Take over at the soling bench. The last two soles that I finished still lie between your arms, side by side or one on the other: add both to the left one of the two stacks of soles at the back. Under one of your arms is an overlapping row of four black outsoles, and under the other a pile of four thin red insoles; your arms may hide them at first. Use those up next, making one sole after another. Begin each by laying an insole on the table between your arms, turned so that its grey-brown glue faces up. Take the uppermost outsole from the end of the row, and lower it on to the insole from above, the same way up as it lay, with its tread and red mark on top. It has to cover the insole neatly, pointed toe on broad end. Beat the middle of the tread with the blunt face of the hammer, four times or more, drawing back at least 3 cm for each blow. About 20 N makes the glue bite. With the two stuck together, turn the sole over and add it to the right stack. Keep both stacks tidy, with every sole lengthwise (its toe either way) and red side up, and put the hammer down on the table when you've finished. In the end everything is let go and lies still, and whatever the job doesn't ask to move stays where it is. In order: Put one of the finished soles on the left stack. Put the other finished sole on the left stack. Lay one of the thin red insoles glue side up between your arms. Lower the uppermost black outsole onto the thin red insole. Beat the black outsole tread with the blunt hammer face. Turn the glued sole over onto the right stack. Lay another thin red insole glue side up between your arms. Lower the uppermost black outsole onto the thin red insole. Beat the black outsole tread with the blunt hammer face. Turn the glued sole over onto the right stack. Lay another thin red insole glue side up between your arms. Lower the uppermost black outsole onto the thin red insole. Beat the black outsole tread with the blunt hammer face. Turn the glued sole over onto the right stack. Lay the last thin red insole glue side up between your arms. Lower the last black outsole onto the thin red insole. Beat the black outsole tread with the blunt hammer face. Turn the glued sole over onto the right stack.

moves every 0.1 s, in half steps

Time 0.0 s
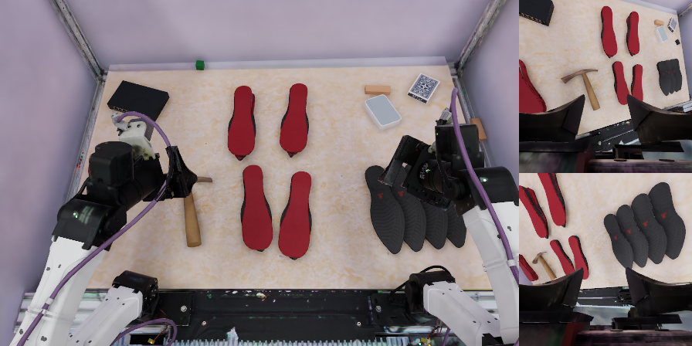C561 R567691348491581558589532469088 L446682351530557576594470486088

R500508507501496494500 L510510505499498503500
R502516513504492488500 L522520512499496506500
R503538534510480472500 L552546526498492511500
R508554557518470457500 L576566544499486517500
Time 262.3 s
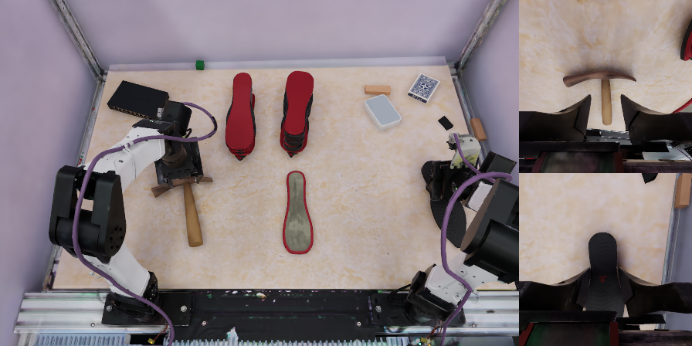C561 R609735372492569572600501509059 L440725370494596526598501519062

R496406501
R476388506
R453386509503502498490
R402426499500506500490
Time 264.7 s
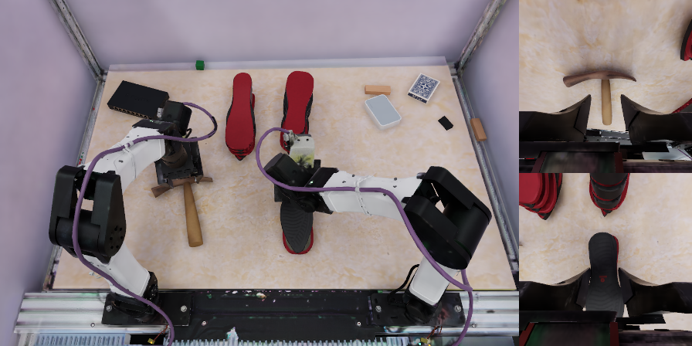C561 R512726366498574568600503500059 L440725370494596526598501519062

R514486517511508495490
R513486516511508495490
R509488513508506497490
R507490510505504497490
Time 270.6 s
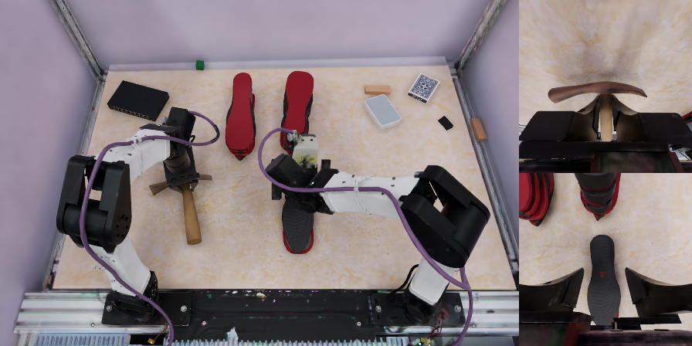C561 R515725368502571571600502496087 L440730370493597521598502520023

R584428464499498498500 L504334509512500497490
R620460446496496493500 L505338497508502495490
R651492428492494488500 L524358482508506483490
R655504423491492487500 L544376469506510470490
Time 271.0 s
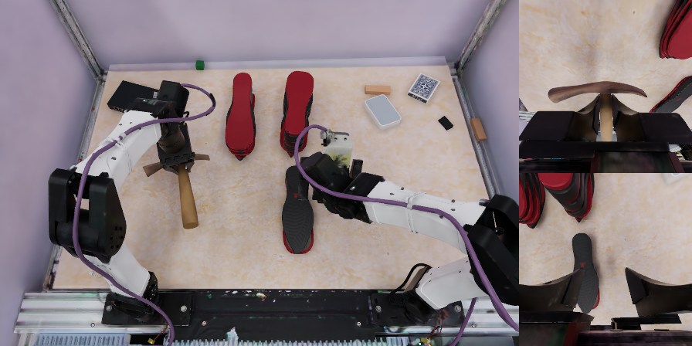C561 R530717363501570572600505494087 L441713372495597525598500520023

R644502428492490488500 L579398456509516449490
R633500433493488490500 L605408456514520434490
R600504445491486489500 L630414458519524419490
R572510453490486488500 L645422456520526413490
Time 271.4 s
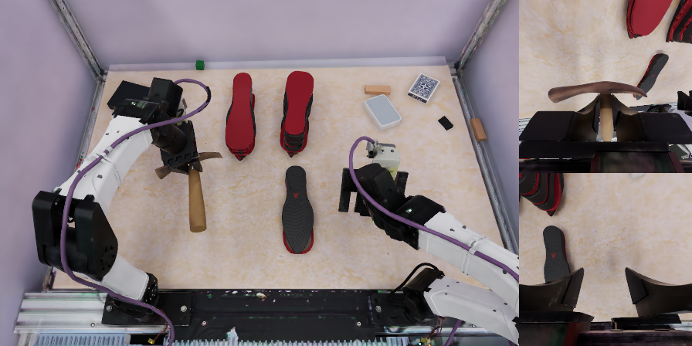C561 R554714353502568573600505493087 L454702365523594526595473513023

R534514468488484489500 L652428456520528406490
R515520476488486489500 L657424462522528402490
R505516482489488490500 L658414468524528398490
R501512487491492494500 L661400472528528396490
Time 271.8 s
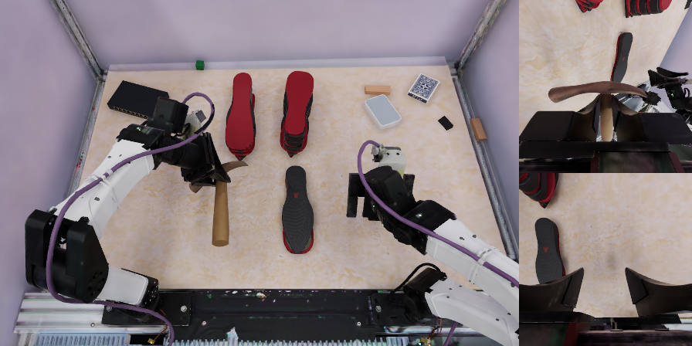C561 R556715351501570571600503496087 L469702358553581524583444506023

R501508490493494493500 L663390472531530394490
R501508490494494494500 L662380471533530390490
R502506492494496494500 L660370470534532387490
R499504496498496497500 L654358469537532385490
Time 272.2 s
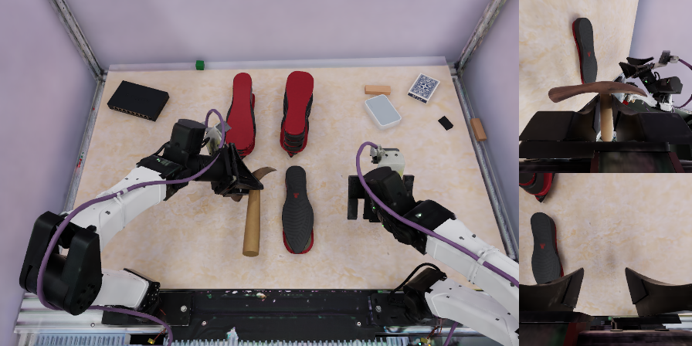C561 R557716350501572569600500498087 L492700352583552522553415499023

L651348468539532384490
L652350463540534381490
L634364456536534391490
L618368450536532398490
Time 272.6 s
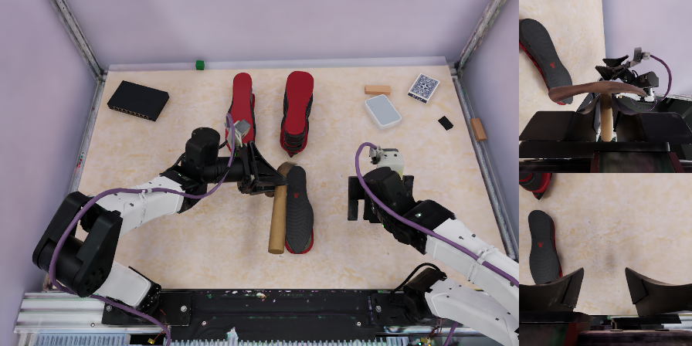C561 R557717350501572569600499499087 L507695352595526519528404493023

L587372450536528412490
L562372452536524424490
L537378457535520437490
L515386464534514449490
